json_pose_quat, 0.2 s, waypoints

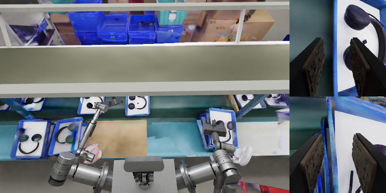R 377 -534 257, 79 -29 -55, -22 -96 19, 28. L 643 223 118, 51 -45 -73, 1 -85 53, 25. Camera -103 -1 1375, 54 -1 -84, -2 -100 0
{"right": {"position": [0.377, -0.534, 0.257], "rotation": [0.138, 0.878, -0.053, 0.456], "gripper": 0.028}, "left": {"position": [0.643, 0.223, 0.118], "rotation": [0.265, 0.927, 0.077, 0.254], "gripper": 0.025}}

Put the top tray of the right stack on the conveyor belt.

{"right": {"position": [0.371, -0.534, 0.237], "rotation": [0.130, 0.880, -0.031, 0.455], "gripper": 0.027}}
